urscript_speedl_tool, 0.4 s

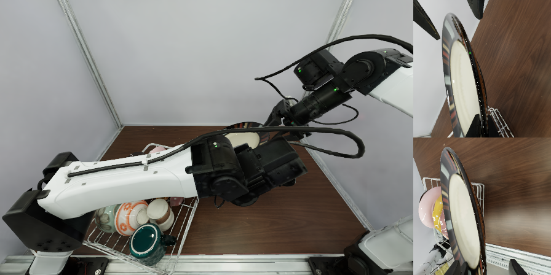R 188 277 356, -55 81 20, 78 58 -21, 44. L 105 316 290, 26 51 82, 42 70 -57, 5. Camera 582, 0 63 77, 100 0 0

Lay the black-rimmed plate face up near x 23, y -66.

speedl(in_tool([0.000, 0.001, 0.025, 0.02, 0.00, -0.01]), a=5) # right
rq_move(134) # right
speedl(in_tool([0.000, 0.000, 0.000, 0.00, 0.00, 0.00]), a=5) # left
rq_move(255) # left
